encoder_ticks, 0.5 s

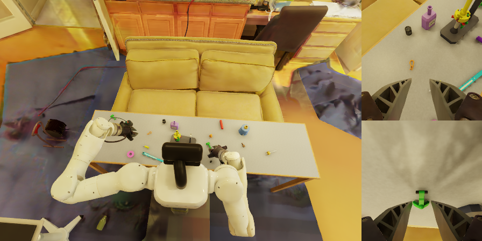R joints 51 68 -75 -128 175 -43 -42, 331 -202 240, 56 33 -76, -51 86 0, 27. L joints -10 18 17 -115 -41 31 -56, 345 320 394, 34 -45 -83, -80 -60 0, 27. Camera -164 -8 1500, 49 3 -87, 6 -100 0
2632,2827,1198,593,4042,1562,1565,27,1932,2252,2237,743,1587,2405,1412,27

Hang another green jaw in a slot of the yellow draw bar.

2685,2908,1194,631,3916,1585,1479,26,1932,2252,2237,743,1587,2405,1412,28
